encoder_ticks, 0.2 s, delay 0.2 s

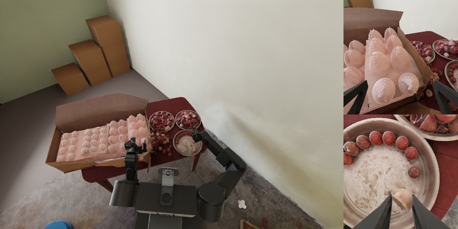R joints -53 39 65 -83 -63 -6 62, 534 -195 87, 33 23 -92, 55 -84 -1, 30. L joints 7 -8 7 142 9 3 -80, 364 247 284, 93 2 -36, 3 -100 1, 99. Camera -110 -20 1204, 63 4 -78, 7 -100 1
1442,2489,2791,1107,1327,1984,2758,30,2123,1953,2126,3662,2156,2085,1140,99

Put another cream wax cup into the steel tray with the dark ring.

1496,2518,2770,1110,1336,2033,2728,25,2123,1953,2126,3662,2156,2085,1140,99
